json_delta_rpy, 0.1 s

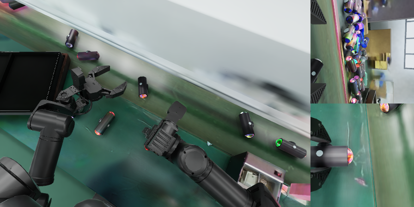R 325 91 51, 13 26 -96, -5 -96 -27, 51. L 483 343 125, 93 -25 -28, -26 -97 1, 108. Camera 178 -1 780, 36 20 -91, 49 -87 0

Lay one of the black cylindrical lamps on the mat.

{"right": {"position": {"x": -8.9, "y": 6.2, "z": -2.3}, "rotation": {"roll": -0.1, "pitch": -0.4, "yaw": 0.7}, "grip": 0.10}}
